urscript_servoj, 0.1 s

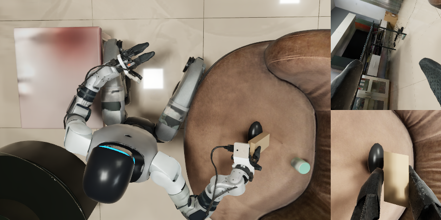R joints 53 -49 -71 -38 2 49 64, 115 -414 605, 56 -31 -77, 26 -81 52, 23. L joints -11 23 -12 0 45 -29 -13, 332 34 556, 71 -71 -2, -23 -20 -95, 74. Camera 286 -86 1546, -14 0 -99, 30 -95 -4
servoj([0.9174, -0.8535, -1.2365, -0.6558, 0.0291, 0.8575, 1.1238]) # right
rq_move(177) # right
servoj([-0.1896, 0.3951, -0.2142, 0.0046, 0.7902, -0.5113, -0.2326]) # left
rq_move(2) # left

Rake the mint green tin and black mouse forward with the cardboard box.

servoj([0.9184, -0.9914, -1.3339, -0.4164, 0.0415, 0.7526, 1.1967]) # right
rq_move(255) # right
rq_move(1) # left
